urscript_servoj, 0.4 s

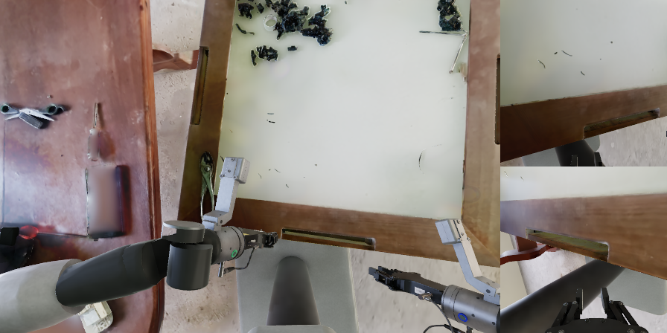R joints 40 102 -109 -130 107 12 3, 118 -201 59, 13 60 -79, -14 -78 -61, 24. L joints -55 50 88 -127 -144 22 61, 217 39 99, -7 -36 -93, -17 -91 37, 24. Camera 299 -23 723, 12 14 -98, -8 -99 -15
servoj([0.6987, 1.7716, -1.9049, -2.2764, 1.8665, 0.2117, 0.0514]) # right
rq_move(167) # right
servoj([-0.9562, 0.8683, 1.5279, -2.2197, -2.5171, 0.3842, 1.0722]) # left
rq_move(169) # left

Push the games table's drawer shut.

halt
